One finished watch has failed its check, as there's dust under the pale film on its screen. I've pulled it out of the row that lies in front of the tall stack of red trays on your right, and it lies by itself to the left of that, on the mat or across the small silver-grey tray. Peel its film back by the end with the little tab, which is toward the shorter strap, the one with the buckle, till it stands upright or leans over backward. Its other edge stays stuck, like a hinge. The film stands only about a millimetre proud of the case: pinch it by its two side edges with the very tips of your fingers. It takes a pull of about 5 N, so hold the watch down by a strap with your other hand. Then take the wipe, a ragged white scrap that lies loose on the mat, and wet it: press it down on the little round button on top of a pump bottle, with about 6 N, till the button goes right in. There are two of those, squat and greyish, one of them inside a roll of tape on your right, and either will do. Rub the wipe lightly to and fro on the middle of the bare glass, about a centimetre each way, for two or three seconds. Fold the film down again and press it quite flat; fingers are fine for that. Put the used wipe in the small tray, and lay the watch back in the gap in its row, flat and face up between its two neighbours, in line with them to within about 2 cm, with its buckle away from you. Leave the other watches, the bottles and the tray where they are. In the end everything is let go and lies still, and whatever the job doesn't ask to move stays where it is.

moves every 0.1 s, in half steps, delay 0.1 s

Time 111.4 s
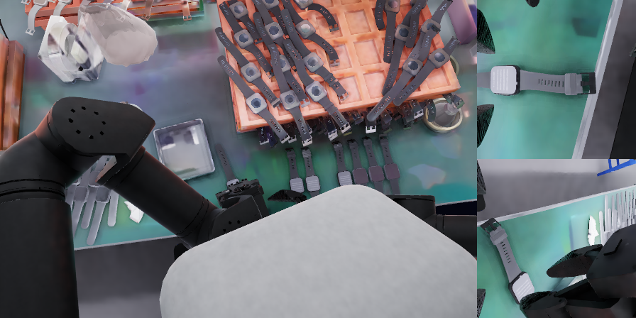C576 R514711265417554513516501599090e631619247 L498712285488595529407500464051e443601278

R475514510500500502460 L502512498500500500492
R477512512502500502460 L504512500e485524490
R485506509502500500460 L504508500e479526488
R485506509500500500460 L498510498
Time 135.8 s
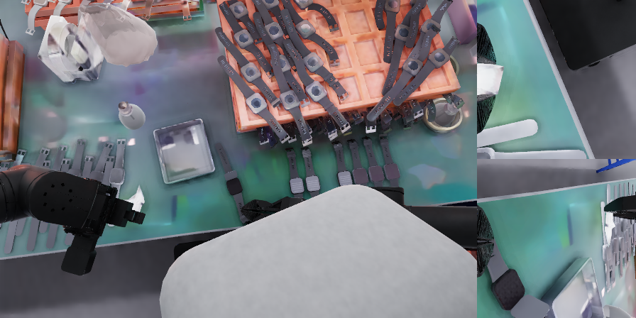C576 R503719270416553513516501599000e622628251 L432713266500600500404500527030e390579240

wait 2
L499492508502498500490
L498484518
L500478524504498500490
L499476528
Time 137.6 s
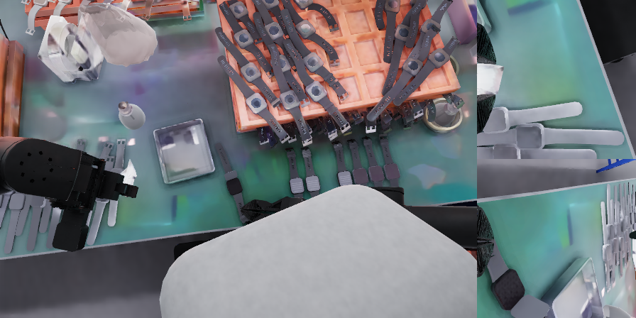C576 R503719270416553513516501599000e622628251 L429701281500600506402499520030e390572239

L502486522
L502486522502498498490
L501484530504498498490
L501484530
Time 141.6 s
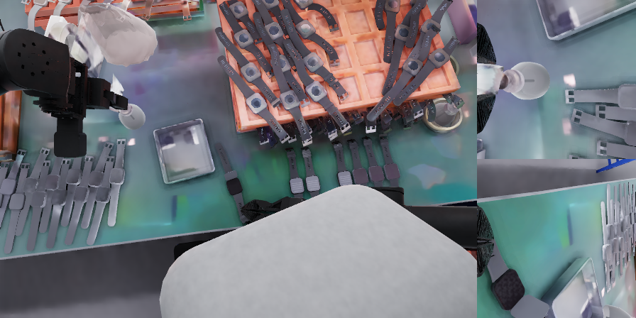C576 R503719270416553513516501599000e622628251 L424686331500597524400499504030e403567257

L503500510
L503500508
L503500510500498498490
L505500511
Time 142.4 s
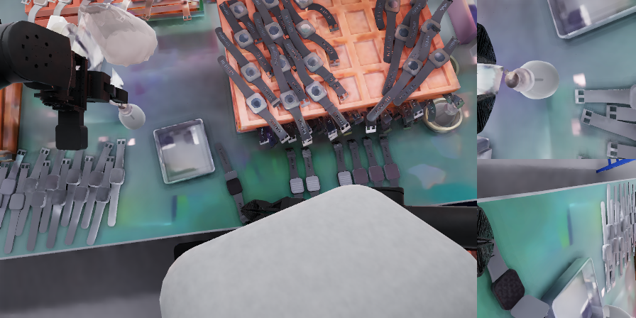C576 R503719270416553513516501599000e622628251 L424686335500597525400499503030e405568259

L503500508
L503500508
L504500504
L506500501
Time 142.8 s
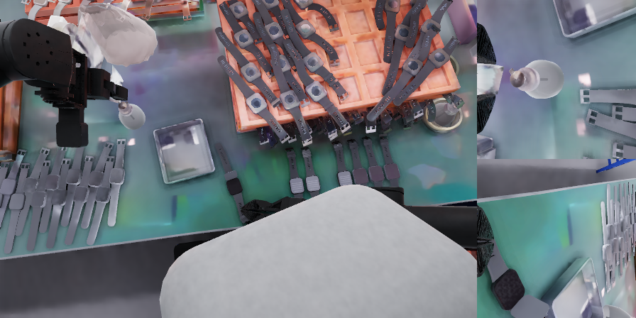C576 R503719270416553513516501599000e622628251 L423686337500597526400499503030e406568260

L506500501
L506500501
hold
hold
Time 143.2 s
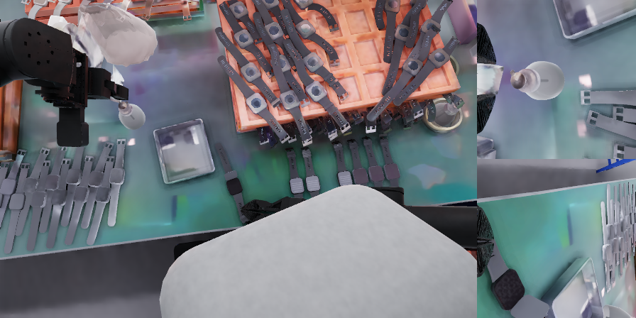C576 R503719270416553513516501599000e622628251 L424686337500597526400499503030e407569261

hold
L500510498492498499490
L498520498486498501490
L496516502490500501490
L496516500490500501490
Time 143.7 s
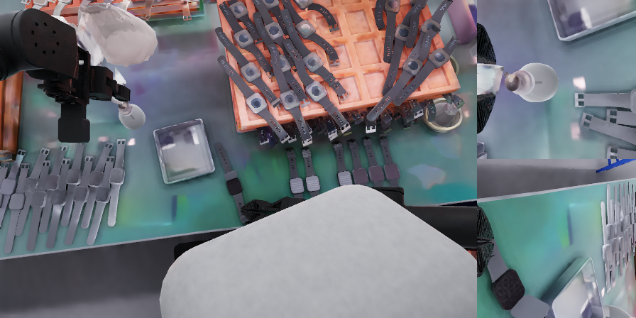C576 R503719270416553513516501599000e622628251 L424688336501598519400500503030e411571264

L496518498486500501490
L496520500486500503490
L494512501494500503490
L496512502494500501490
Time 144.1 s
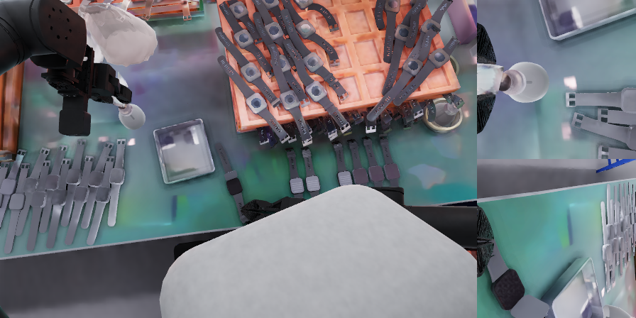C576 R503719270416553513516501599000e622628251 L424691336500599512400500503030e416574269

L496512500492500501490
L496514500492500501490
L496514500492500501490
L494510499494500501490
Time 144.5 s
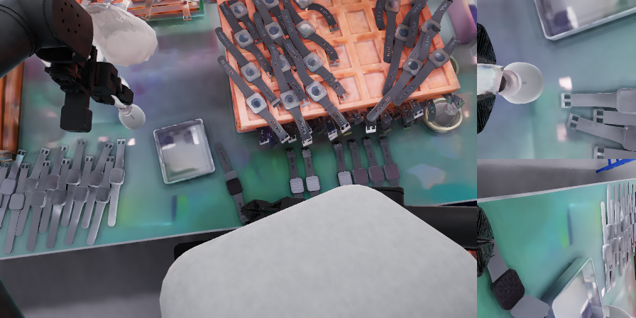C576 R503719270416553513516501599000e622628251 L424694335501600505400500503030e421577272

L496508502
L494510501
L496510500
L498510500
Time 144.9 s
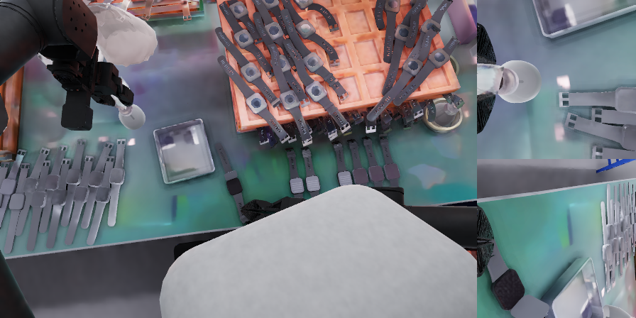C576 R503719270416553513516501599000e622628251 L424695335501600504400500503030e424580274

L498510500
L498510500
L498510500
L498510502
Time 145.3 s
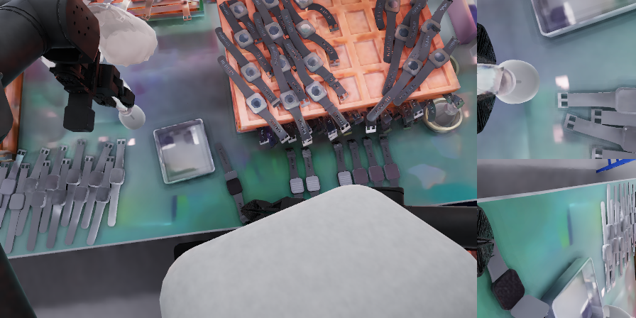C576 R503719270416553513516501599000e622628251 L424697335500600504400500503030e424581274

L496510500
L496510500
L496508500
L496504500
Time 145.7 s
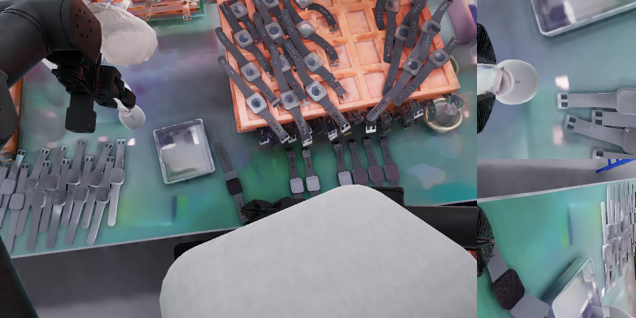C576 R503719270416553513516501599000e622628251 L424699335501600504400501503030e424582274

L496502500
hold
L496502500
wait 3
L498490500
L498476500
L498470502
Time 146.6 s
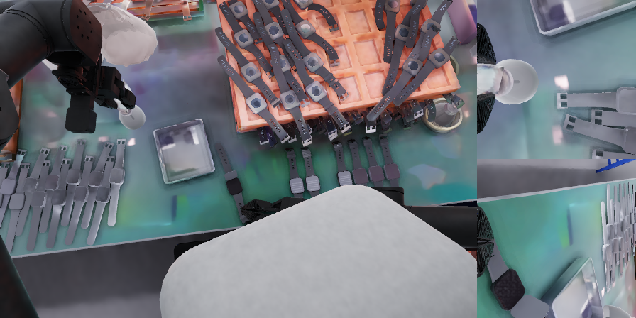C576 R503719270416553513516501599000e622628251 L424698335500600504400500503030e424582274

L506472497500502502490
L513476489498504502490
L519474488498506500490
L517474488498506500490
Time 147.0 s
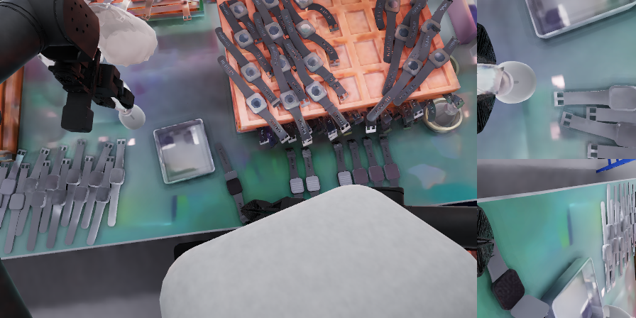C576 R503719270416553513516501599000e622628251 L425694333499600502400499505030e423577273

L517474488498506500490
L517474488498506500490
L517474490498506500490
L519480488498506502490
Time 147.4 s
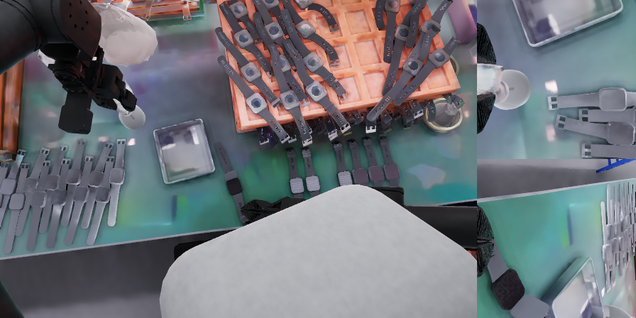C576 R503719270416553513516501599000e622628251 L428690330499600500400499510030e422573272

L522484484498506502490
L526486482498506500490
L524486484498506500490
L524488484498506500490
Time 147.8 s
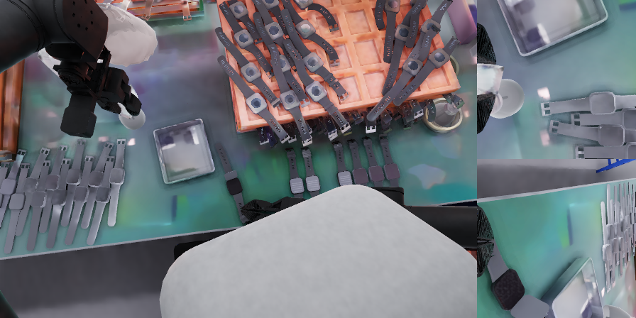C576 R503719270416553513516501599000e622628251 L432688326497600498401498514030e422570271

L522488482498506500490
L522486482498506500490
L524490484498506502490
L526492484498506502490
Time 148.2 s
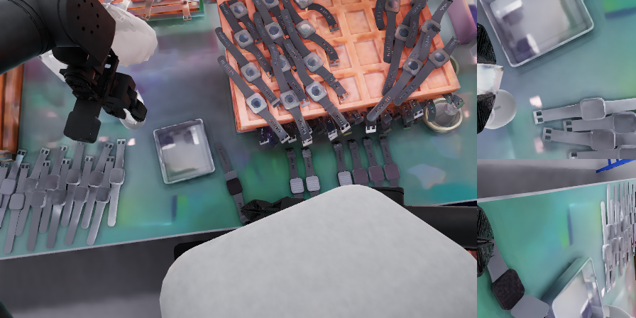C576 R503719270416553513516501599000e622628251 L436686321496600496402497519030e421567271

L526494482498506500490
L524494482498506500490
L524494482498506500490
L524494482498506502490
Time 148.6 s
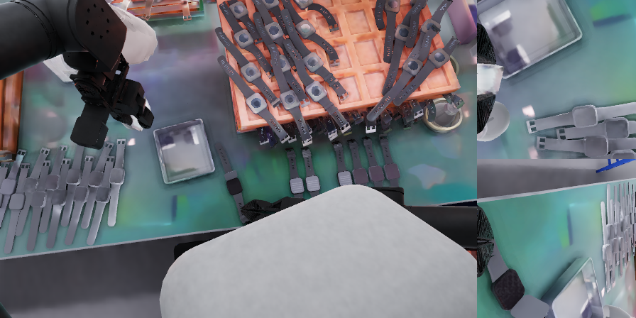C576 R503719270416553513516501599000e622628251 L440686317496600494403497523030e422566271

L524494482498506502490
L524496482498506500490
L524498482498506500490
L524498482498506502490
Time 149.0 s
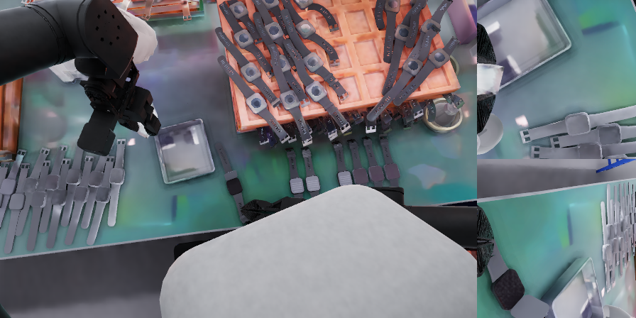C576 R503719270416553513516501599000e622628251 L444686313495600492404497526030e422565271

L526498482498508502490
L526498482498508500490
L524498482498506500490
L524498484498506502490
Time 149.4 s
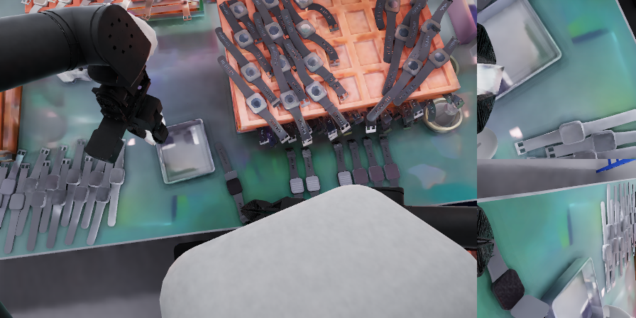C576 R503719270416553513516501599000e622628251 L448687309493599490405497531030e424564271

L517496492
L517498492500504500490
L518500486498506500490
L524500480498506500490
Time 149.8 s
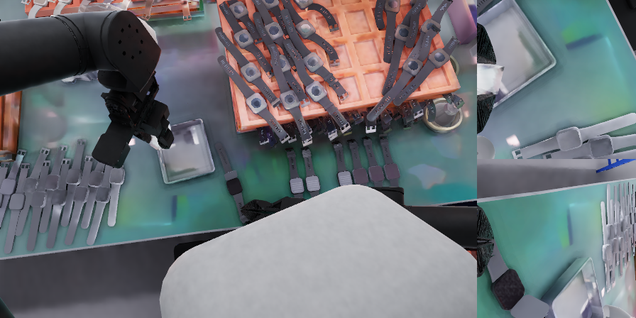C576 R503719270416553513516501599000e622628251 L451687306492599489406496534030e425564272

L524500480498506502490
L524500480498506502490
L524502484498506500490
L524502482496508500490
